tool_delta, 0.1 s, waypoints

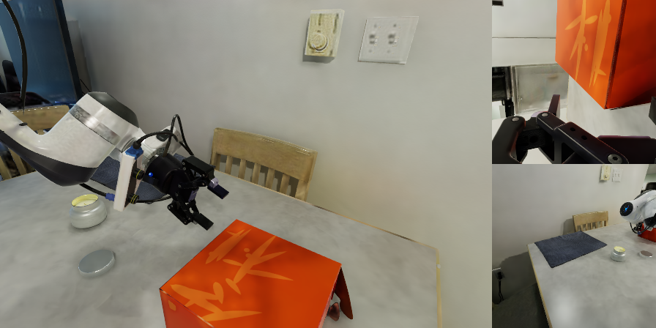R -47 293 411, 82 39 -42, -35 92 17, 88. Camera 416, 1 41 91, 100 -3 0

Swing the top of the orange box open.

R502502503503506505500
